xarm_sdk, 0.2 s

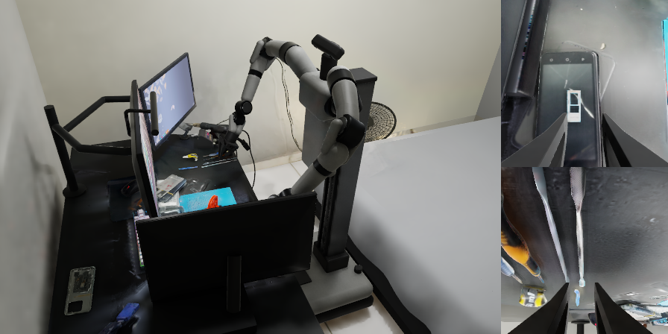R 335 -285 41, 50 0 -86, 0 100 0, 21. L 446 340 67, 67 -1 -74, -1 -100 -1, 29. Camera 765 1258 1070, -29 -77 -56, -94 35 0
right.set_servo_cartesian([334.9, -285.3, 40.8, 179.9, 30.1, 179.8])
right.set_gripper_position(196)
left.set_servo_cartesian([445.5, 340.1, 67.2, -179.6, -42.0, -1.0])
left.set_gripper_position(274)

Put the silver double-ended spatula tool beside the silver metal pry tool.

right.set_servo_cartesian([333.1, -286.1, 56.1, 180.0, 29.9, 179.6])
right.set_gripper_position(209)
left.set_servo_cartesian([445.5, 340.1, 67.2, -179.7, -41.9, -1.0])
left.set_gripper_position(279)
